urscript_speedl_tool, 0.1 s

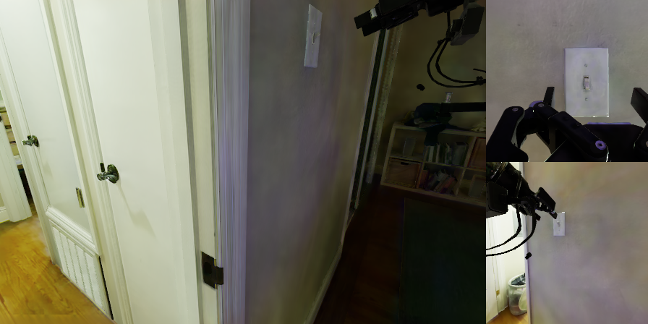R 247 -111 577, -78 36 51, -55 -1 -83, 84. Camera 236, 0 32 95, 100 -1 0

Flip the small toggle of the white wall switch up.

speedl(in_tool([-0.004, 0.001, 0.002, 0.00, 0.00, 0.00]), a=5)
rq_move(0)
